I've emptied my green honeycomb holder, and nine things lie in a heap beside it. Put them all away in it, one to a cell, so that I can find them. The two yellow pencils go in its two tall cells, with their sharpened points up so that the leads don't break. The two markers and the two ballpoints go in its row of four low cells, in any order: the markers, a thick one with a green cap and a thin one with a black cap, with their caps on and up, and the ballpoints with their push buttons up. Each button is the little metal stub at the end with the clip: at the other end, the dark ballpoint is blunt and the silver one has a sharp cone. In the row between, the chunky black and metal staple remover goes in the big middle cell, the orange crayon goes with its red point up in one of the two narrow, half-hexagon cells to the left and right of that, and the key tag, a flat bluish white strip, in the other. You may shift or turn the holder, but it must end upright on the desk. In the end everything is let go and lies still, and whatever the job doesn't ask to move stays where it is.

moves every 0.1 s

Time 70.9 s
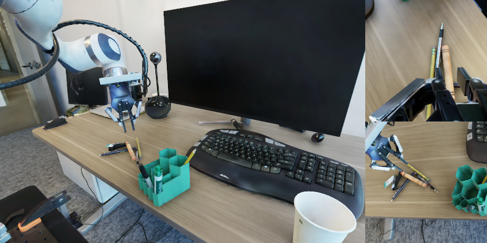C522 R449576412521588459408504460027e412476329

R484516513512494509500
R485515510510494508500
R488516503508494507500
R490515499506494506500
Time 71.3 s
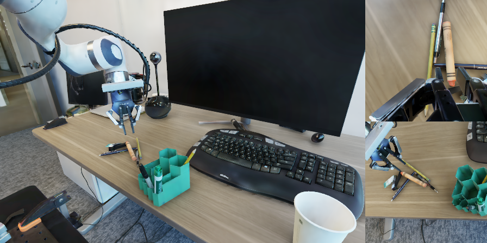C522 R446582418516594470409502459027e414474328

R491514496505494505500
R491512494504494505500
R492508492503494504500
R492506491502494503500
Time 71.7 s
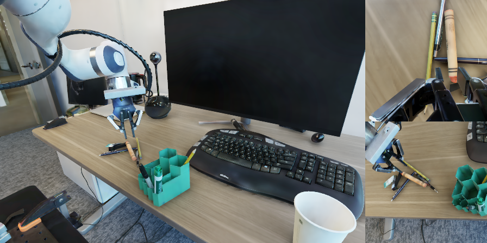C522 R446586419512596475409501459027e416474327

R493505490501494503500
R492505490501494502500
R493506490501495502500
R493505490501495502500
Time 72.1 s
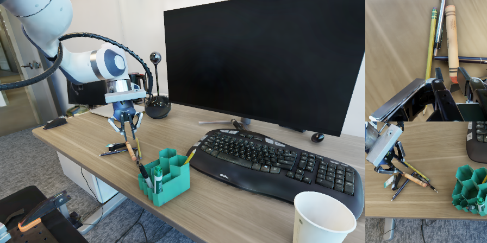C522 R445589419511597478409501459027e417474327

R493503490500495502500
R494500490499495502500
R494498490499494501500
R494498490499494501500
R493498490499494501500
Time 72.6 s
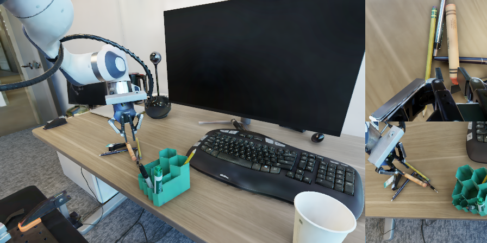C522 R445590419510597479409501458027e417473327

R493497490499495501500
R494498490499496501500
R495499490498497500500
R496502491
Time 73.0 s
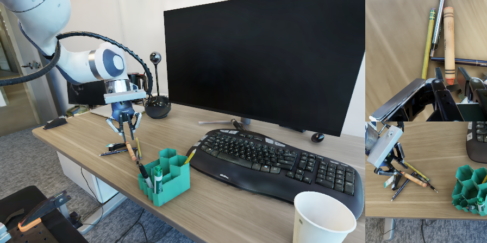C522 R444588418510597479411500455027e417471326

R498504494
R499504498
R501502501
R502501502
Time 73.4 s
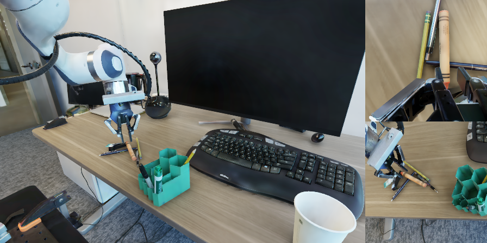C522 R443589416510597478411499454027e417470326

R503500503
R503500502
R502500503
R502500503
R501500503
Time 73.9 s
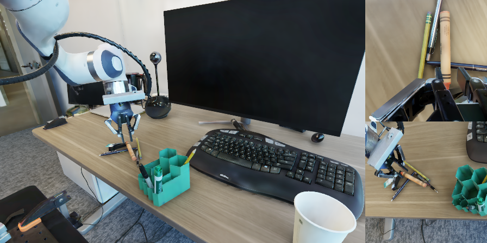C522 R444589416511597478411499454027e417470326

R501500503
R501501502
R500502501
R500502500
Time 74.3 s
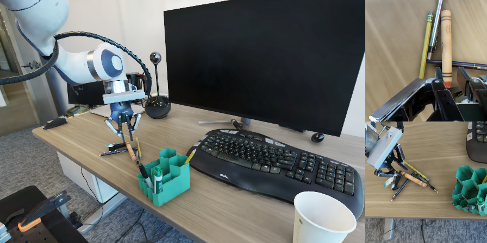C522 R444589416511597478411500454027e416470326

R500502500
R500502500
R500502500
R500505501
R500507501
R500508501
R500508501
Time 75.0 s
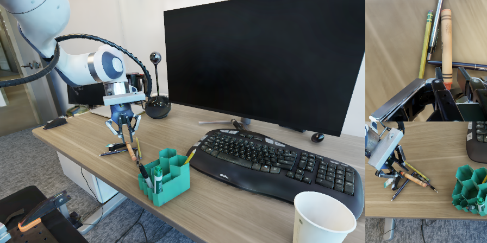C522 R444591416511597477411499454027e417471326

R500507502
R500506502
R500505502
R500504502
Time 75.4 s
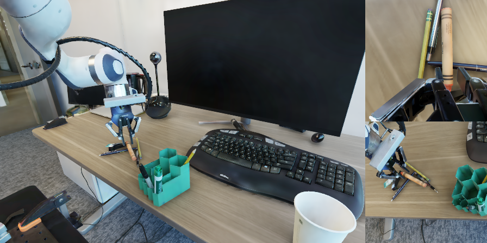C522 R444592416511597477411499454027e417473327

R501504503
R501504503
R501504503
R501504502
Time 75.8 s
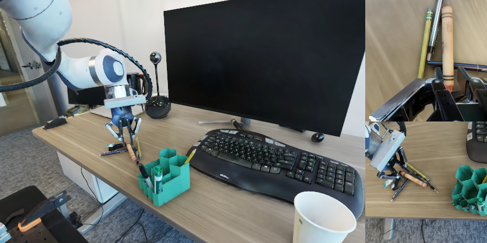C522 R444593416511597477411499454027e417473327

R501503502
R500502501
R500501502
R500501502
R500501502
R501501502
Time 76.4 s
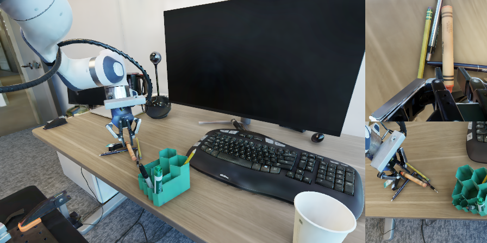C522 R443594416511597477411499454027e417474327

hold
hold
hold
hold
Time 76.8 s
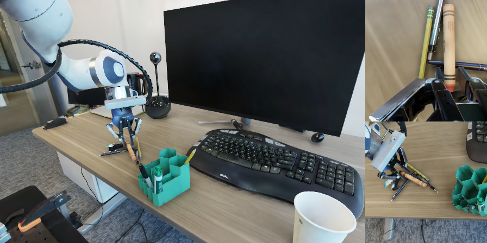C522 R444594417511597478411499454027e417474327

hold
hold
R500500499500500500473
R500500499500500500473
R500500499500500500477
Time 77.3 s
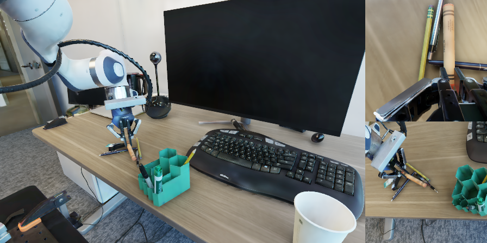C522 R444594417511597478411500455014e417474327

R500500499500500500486
R500500499500500500487
R500500499500500500487
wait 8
R500494499
R500487499
R501477497501501499490
R502467496502503498490
R506461490504507495490
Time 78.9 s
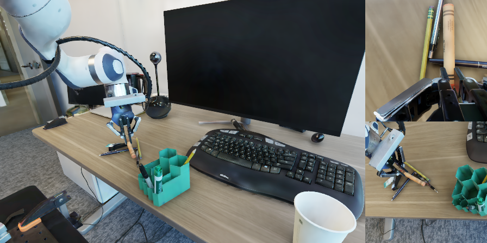C522 R444591418511597479410501457014e416471326

R509459485506511492490
R513461478508515489490
R514463473509518487490
R513464469510519486490
